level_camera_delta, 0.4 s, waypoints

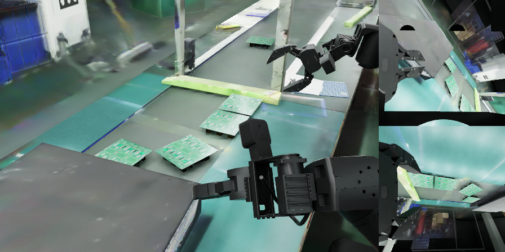R 278 502 1208, -80 57 21, -55 -82 14, 108. L 22 519 622, -61 59 54, 79 39 47, 18. Camera 664, 0 50 87, 100 1 0

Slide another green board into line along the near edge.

R500500500500500500499 L473528605476521528500
